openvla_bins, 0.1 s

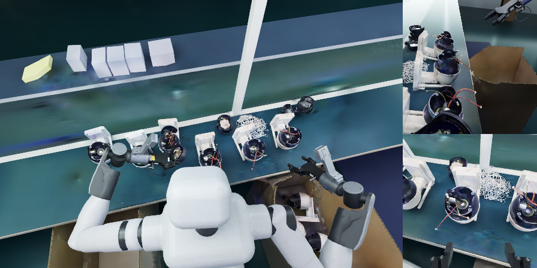R 421 125 1014, -38 -31 87, 89 -38 25, 70. L -111 127 1066, 89 16 43, 15 78 -60, 9. Camera 1223, -1 -53 -85

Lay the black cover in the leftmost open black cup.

128 128 128 128 128 128 255 142 124 128 138 135 137 0
